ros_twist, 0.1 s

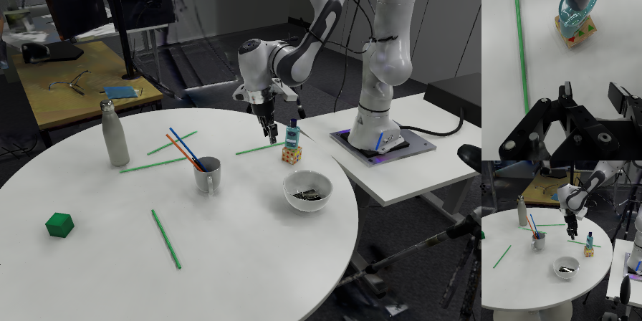R 422 -30 127, -25 -1 -97, 7 100 -3, 51. Camera 940 903 772, -33 -75 -57, -92 40 0

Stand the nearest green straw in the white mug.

twist: {linear: {x: 0.010, y: -0.110, z: -0.030}, angular: {x: 0.00, y: 0.16, z: 0.01}}
gripper: {position: 0.052}
